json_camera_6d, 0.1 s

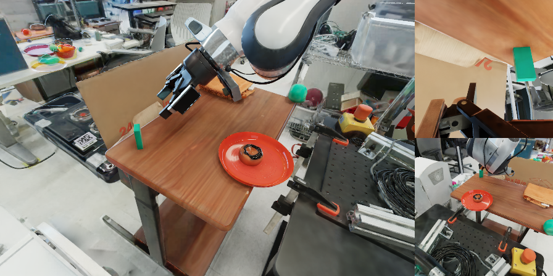R -116 -77 502, -73 62 29, 23 62 -75, 87. Camera 366, 7 -76 -65
{"arm": {"position": [-0.116, -0.077, 0.502], "rotation": [0.641, 0.479, 0.599, 0.232, 0.623, -0.747], "gripper": 0.087}}

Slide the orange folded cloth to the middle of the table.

{"arm": {"position": [-0.049, -0.132, 0.541], "rotation": [0.795, 0.376, 0.476, 0.180, 0.603, -0.777], "gripper": 0.087}}
